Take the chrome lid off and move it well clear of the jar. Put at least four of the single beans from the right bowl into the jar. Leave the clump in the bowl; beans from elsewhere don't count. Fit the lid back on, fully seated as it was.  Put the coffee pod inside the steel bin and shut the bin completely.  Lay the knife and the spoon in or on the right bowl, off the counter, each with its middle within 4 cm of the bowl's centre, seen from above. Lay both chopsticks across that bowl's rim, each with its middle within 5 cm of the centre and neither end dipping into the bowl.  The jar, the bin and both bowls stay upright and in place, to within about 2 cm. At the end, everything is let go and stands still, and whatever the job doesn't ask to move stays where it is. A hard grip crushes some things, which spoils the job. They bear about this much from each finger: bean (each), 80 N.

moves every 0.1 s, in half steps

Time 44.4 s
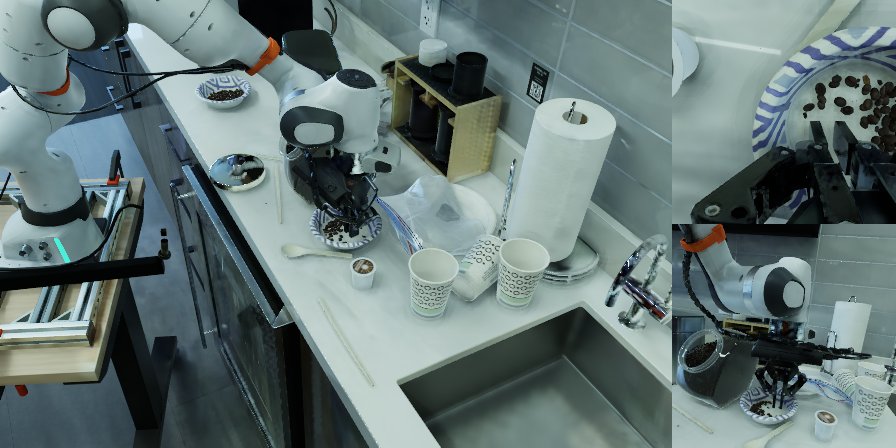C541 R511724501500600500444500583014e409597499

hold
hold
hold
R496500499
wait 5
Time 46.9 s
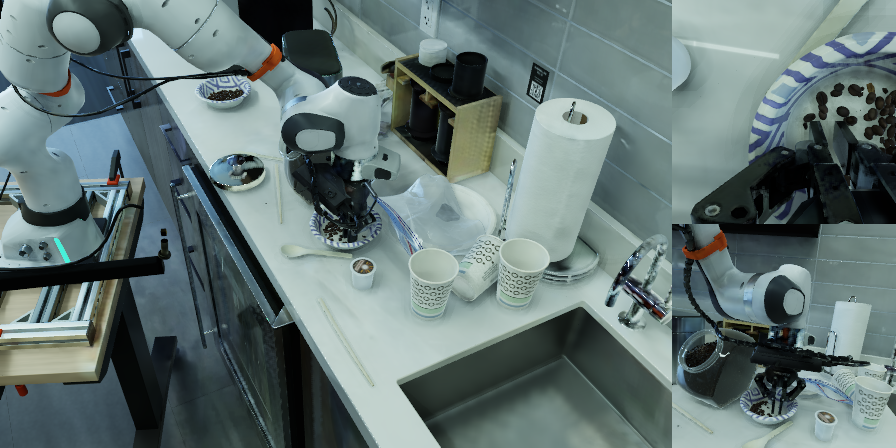C541 R510727501498600499444500583014e410599499

R496502495
R495502494
R489502492
R484502491
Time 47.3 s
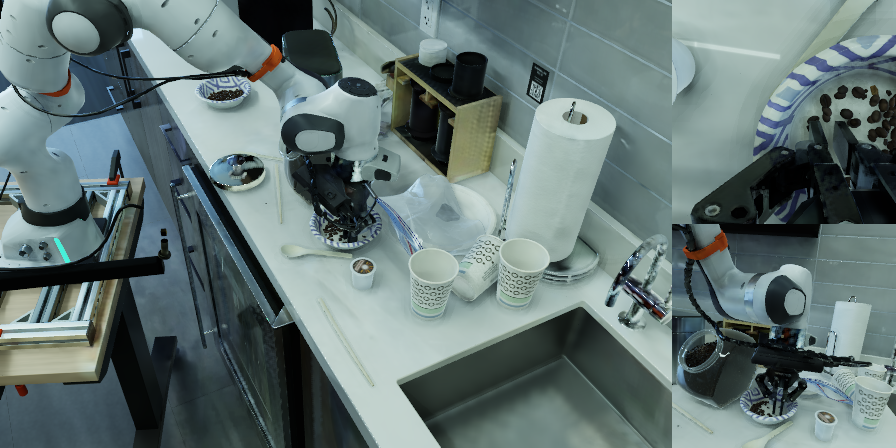C541 R510727500498600499445500583014e410599498

R483502493
R484500495
R485500497
R487498498
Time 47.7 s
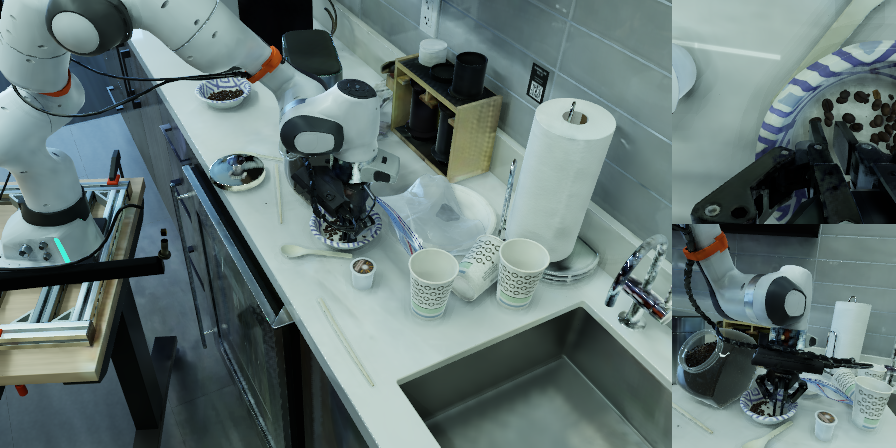C541 R510728500498600499445500583014e410599498

R487498498
R487500498
R485502497
R487500498
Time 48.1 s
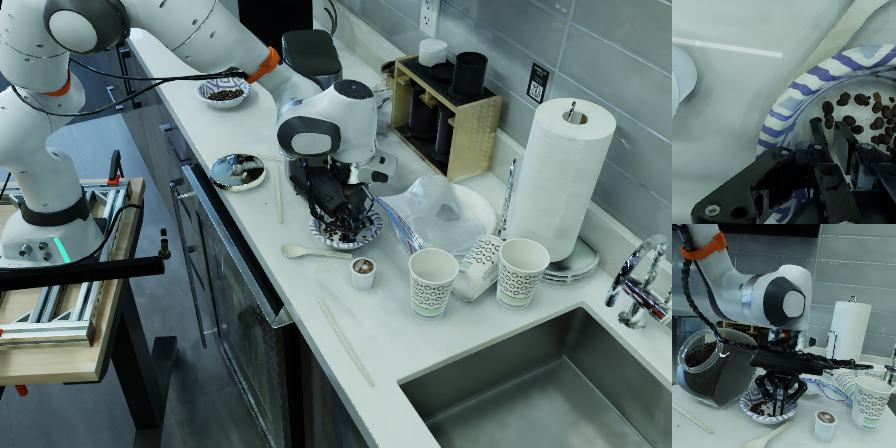C541 R509728499500600499445501584014e410598498

R488502499
R492500501503498500486
R495500504503498500486
R496500502503498500489
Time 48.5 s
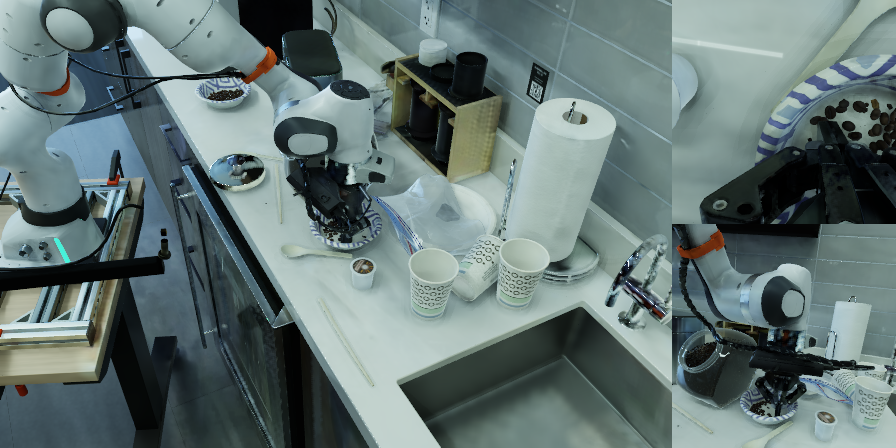C541 R508728499500600499445501583001e409598498

R498500506
R499502504
R499502504
R501502506
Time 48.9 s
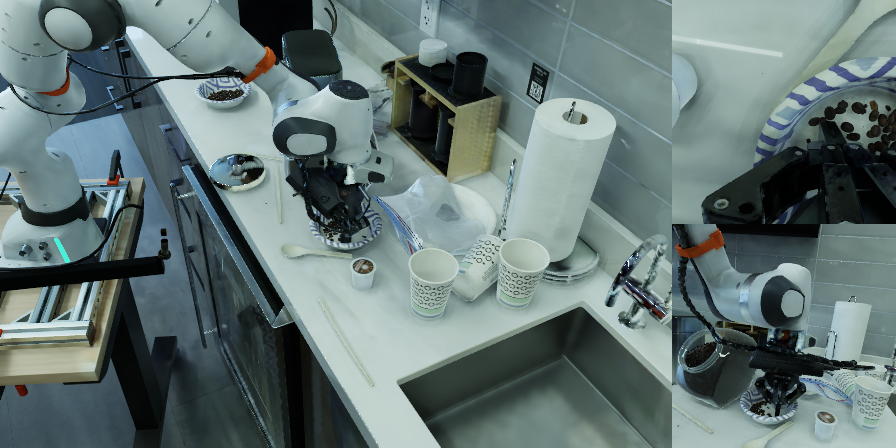C541 R508728499500600499444501583000e408597498

R501502506
R500500503
R500500503
hold
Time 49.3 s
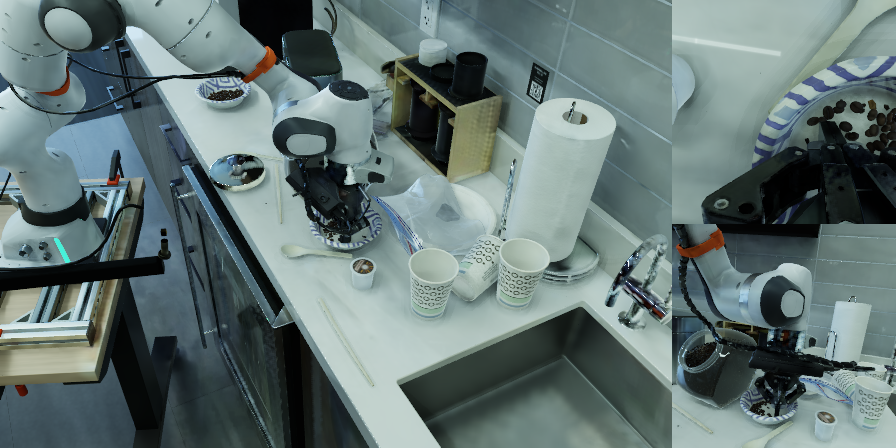C541 R508728499500600500444500583000e408597498

hold
hold
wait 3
R500480500500500500514
R500458500500500500505
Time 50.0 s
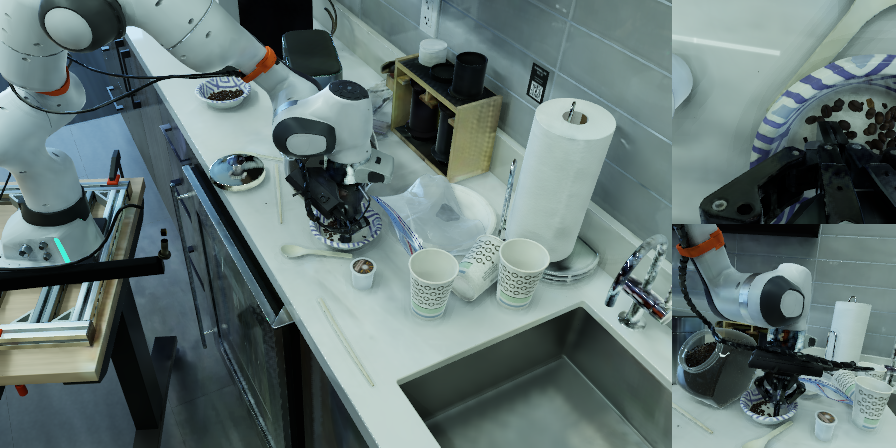C541 R508728500500600500444500583007e408597498

R505428511499502502511
R507402520499504502500
R517390542498508503507
R525388558496510502500
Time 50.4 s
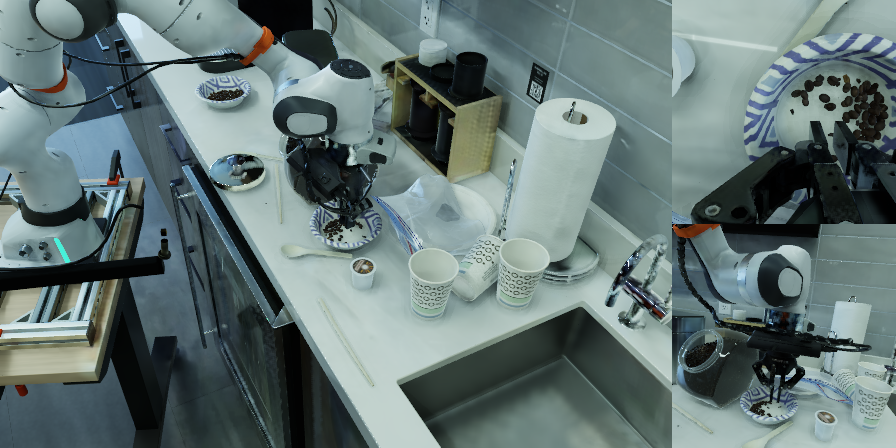C541 R509719503501600501445499584014e405594500

R521420545496510502500
R516452529496508502500
R509478509498508503500
R506490495498508503500
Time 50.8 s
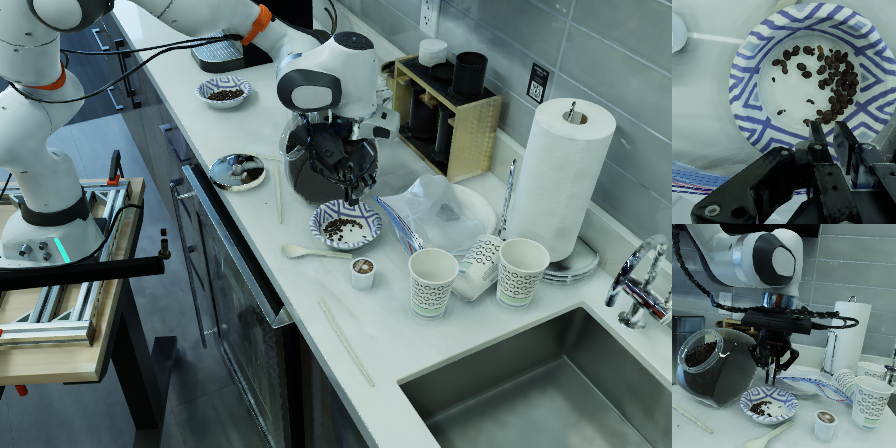C541 R510710509501600501446500584015e402592503

R507492493498508503500
R507492493499506502500
R509492494
R508494496
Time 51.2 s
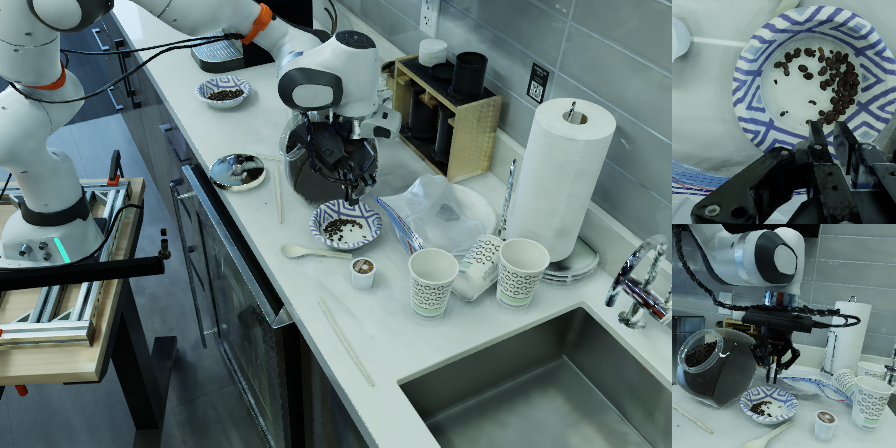C541 R511709508500600500448500585015e402592503

R506498499
R504502501
R503504502
R502504501
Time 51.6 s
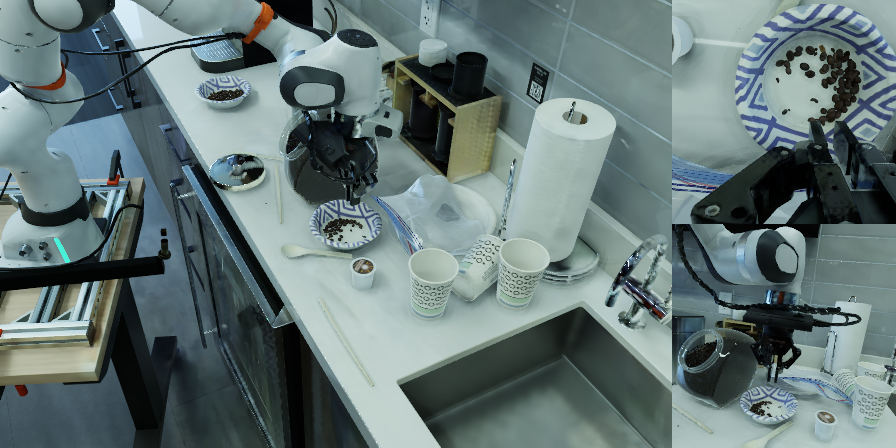C541 R511708508500600500449500586015e403592503

R502504501
hold
hold
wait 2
R499514487506490492500
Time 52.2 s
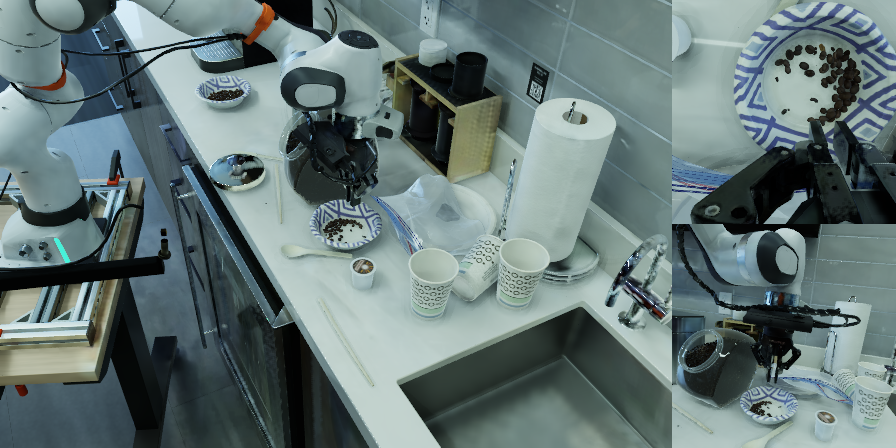C541 R511709508500600500449500586015e403593503

R498530479512478484500
R497544470519468477500
R489552465520466475500
R486542472518472479500
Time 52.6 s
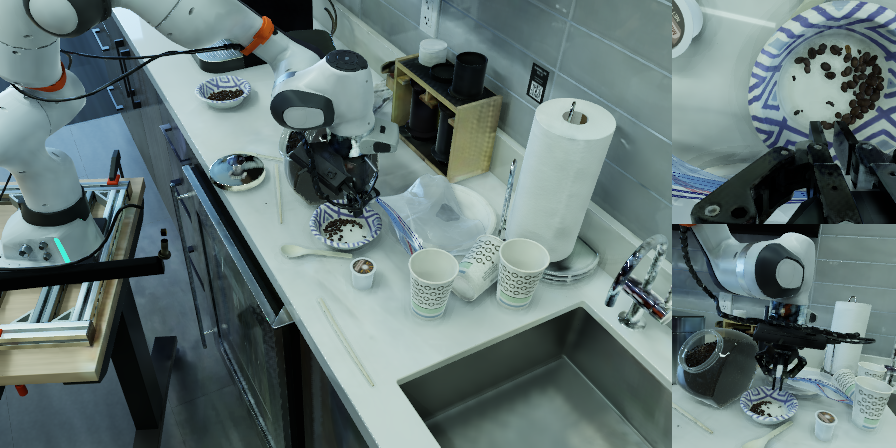C541 R513714504508599508438498579015e403593500

R486536482513478482500
R489528495508482486500
R490524503507486488500
R492522504505488489500
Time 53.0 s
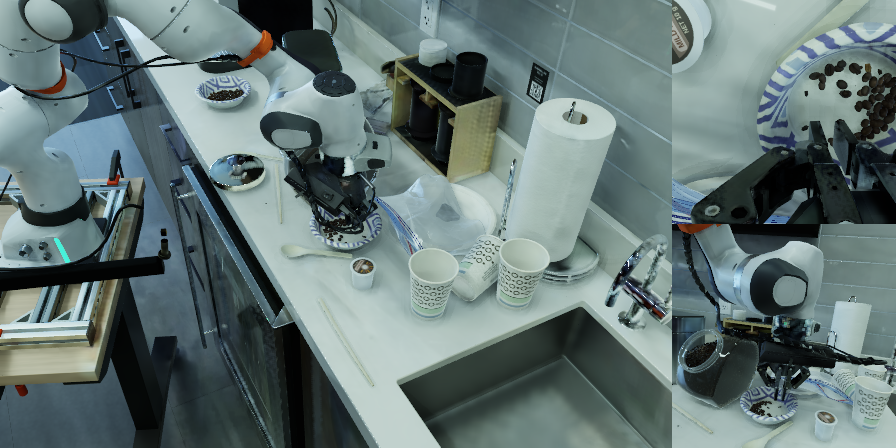C541 R512719502512598513433499574015e403594497

R492520501505488489500
R491520499504490491500
R492518497506490492500
R494516498506492492500
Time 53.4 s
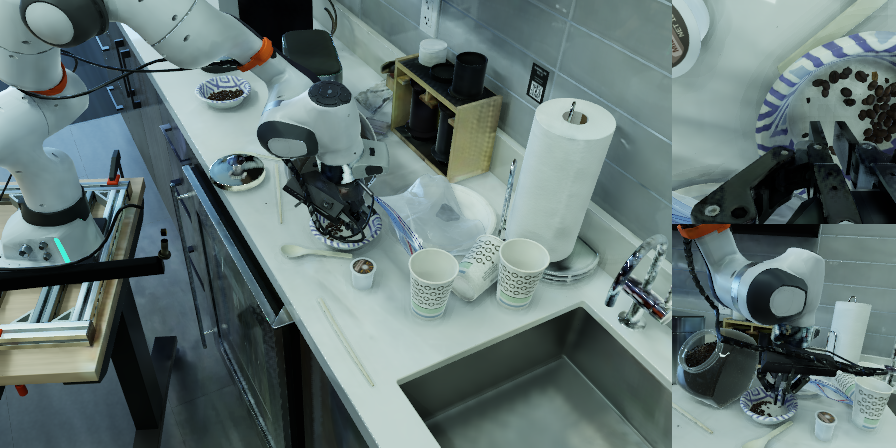C541 R512721501514598515431499572015e404594496

R494510501505492494500
R494506501503494492500
R493502502502496494500
R493500502502496494500
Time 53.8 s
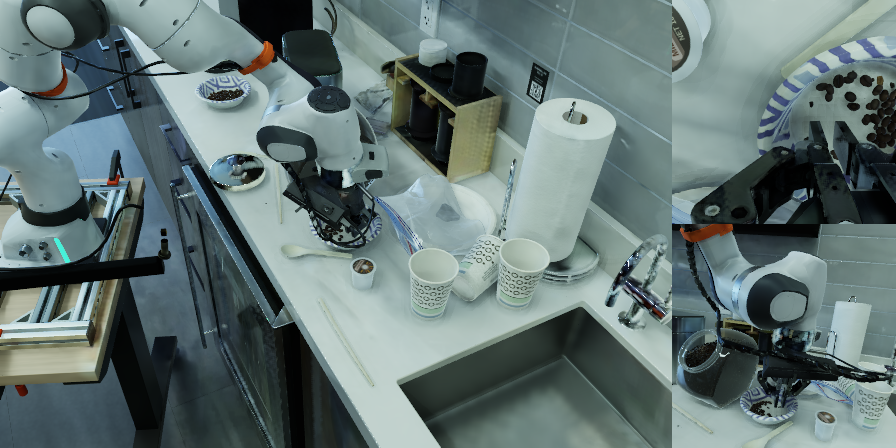C541 R512723501514598516430499571015e404595495

R492498504502496494500
R493498502502496494500
R492500501
R491498499
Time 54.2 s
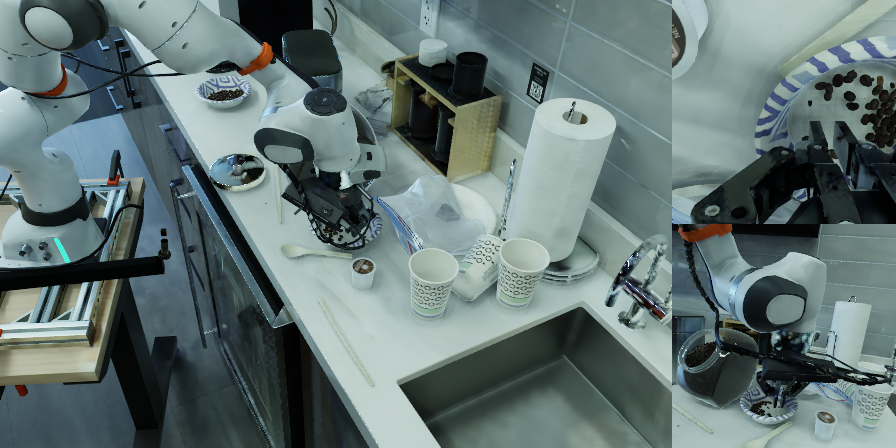C541 R512723502516597518429499570015e404595495

R493496500
R496494499
R497492500
R497494500
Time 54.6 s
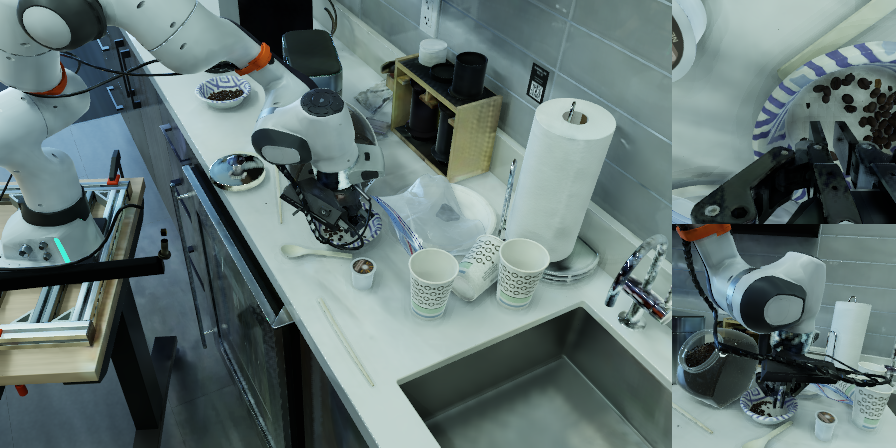C541 R511723501517597518428500570015e403594495

R497496500
hold
hold
hold
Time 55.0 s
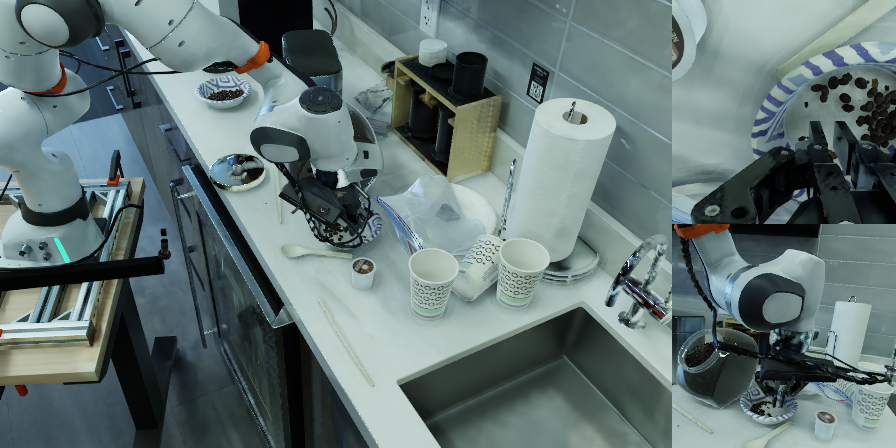C541 R511723501517597517428500570015e403594495

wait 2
R503512500
R503520500
R503522500
R506526499
R508528499
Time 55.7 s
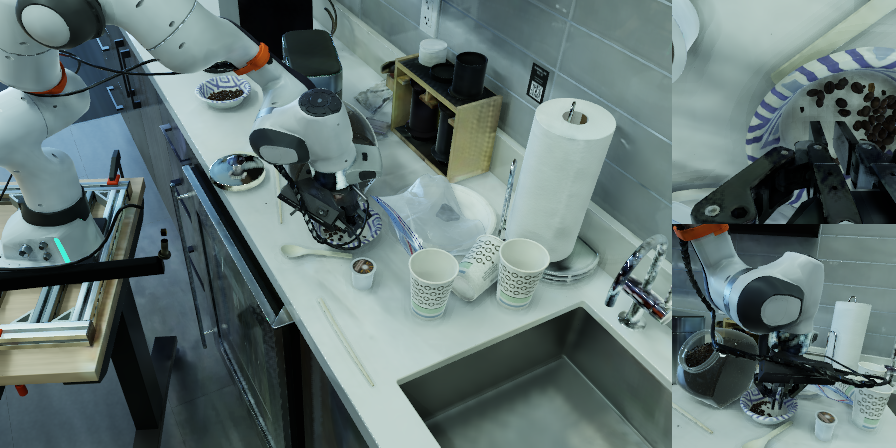C541 R510724502516597518428499570015e403594495

R510528497
R510526497
R510524497
R511522498
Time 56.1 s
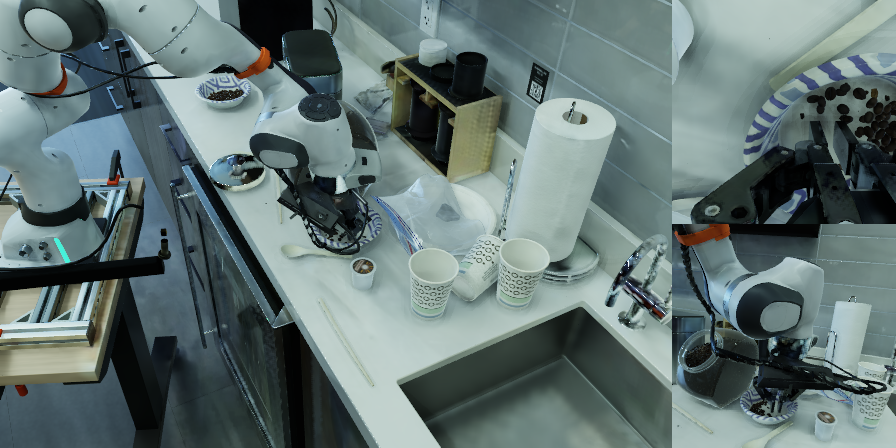C541 R510726502516597518429499570015e404595494

R511520498
R511520498
R510520497
R511520495
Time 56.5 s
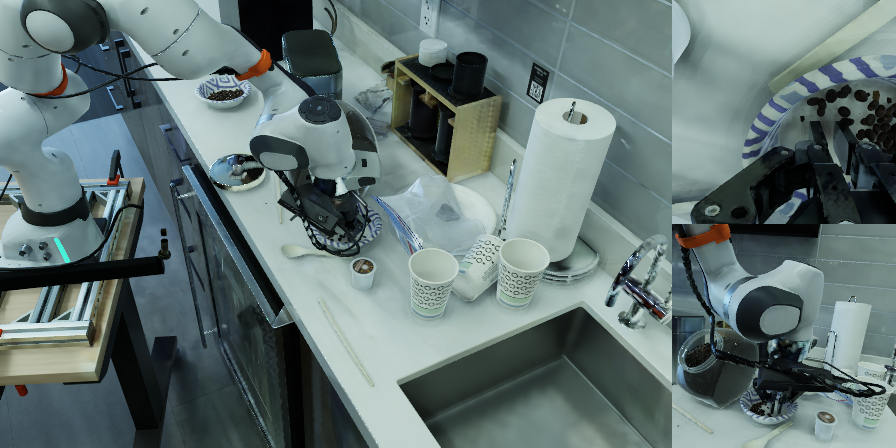C541 R510727502516597518429499570015e404595494

R511518495
R510518497
R511516498
R511514498
R510514497
